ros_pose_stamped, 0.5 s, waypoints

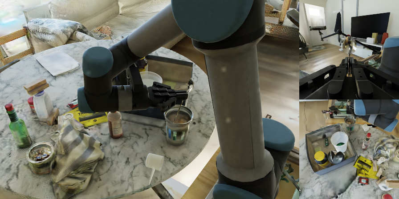R 271 -21 214, -64 -76 -9, -76 65 0, 5. Camera -57 548 715, 49 -61 -62, -79 -62 0
pose: {position: {x: 0.2709, y: -0.0208, z: 0.2139}, orientation: {x: 0.312, y: -0.669, z: 0.283, w: 0.612}}
gripper: {position: 0.0053}

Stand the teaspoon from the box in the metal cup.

pose: {position: {x: 0.2690, y: -0.0214, z: 0.1451}, orientation: {x: 0.312, y: -0.669, z: 0.282, w: 0.613}}
gripper: {position: 0.0000}
